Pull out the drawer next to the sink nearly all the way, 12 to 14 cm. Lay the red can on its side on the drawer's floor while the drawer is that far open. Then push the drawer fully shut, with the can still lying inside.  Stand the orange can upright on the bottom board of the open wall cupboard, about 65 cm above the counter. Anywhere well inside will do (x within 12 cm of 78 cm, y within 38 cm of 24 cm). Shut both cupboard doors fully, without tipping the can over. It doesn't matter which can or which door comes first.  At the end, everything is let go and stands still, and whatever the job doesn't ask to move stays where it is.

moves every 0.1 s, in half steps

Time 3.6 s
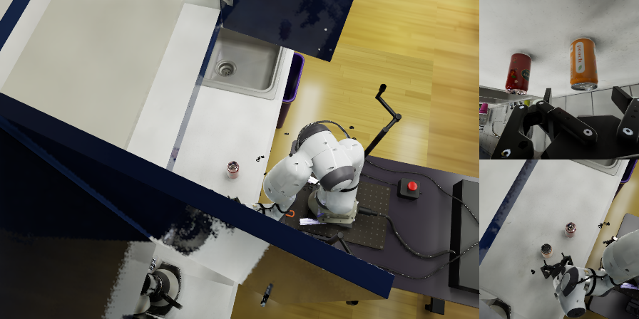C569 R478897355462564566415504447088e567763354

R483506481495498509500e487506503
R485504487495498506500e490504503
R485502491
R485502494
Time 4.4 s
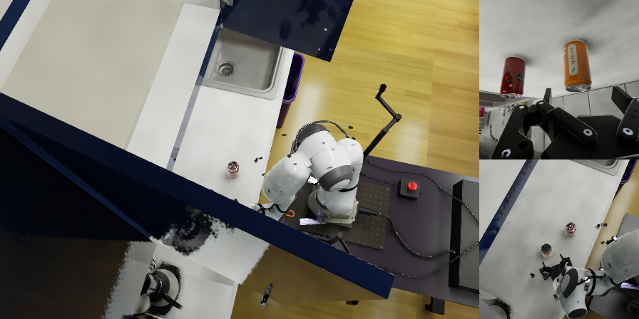C569 R476898353459564565416500446088e566764354

R496502498
hold
hold
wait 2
R491510512
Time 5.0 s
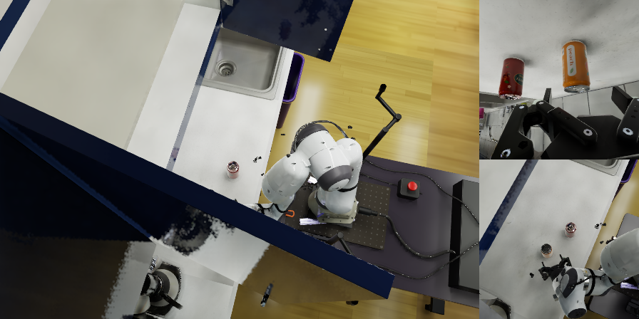C569 R476898353459565564416500446088e565764354

R483522523
R468546544
R457566563
R454576568
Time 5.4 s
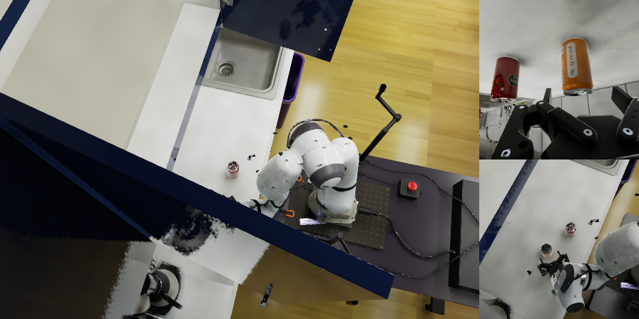C569 R472902359457563564416499445088e560766357

R454578565
R463562546
R470546530
R481526515
